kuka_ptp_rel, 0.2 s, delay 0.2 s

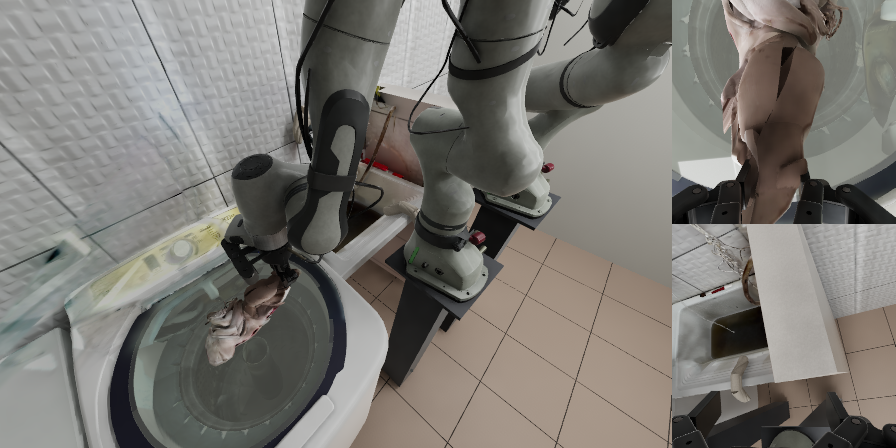R joints -57 -65 -4 -155 23 87 -50, 195 -345 486, 37 26 -89, -10 -94 -32, 88. L joints 81 9 -19 -155 1 166 -26, 207 582 133, 8 2 -100, 100 -5 8, 40. Camera -183 706 700, 55 -45 -70, -66 -75 -4

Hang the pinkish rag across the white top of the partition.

R: GRIP(87.9)
L: PTP_REL {A1 0.02, A2 0.04, A3 -0.06, A4 0.05, A5 -0.06, A6 0.04, A7 0.05}
L: GRIP(0.4)
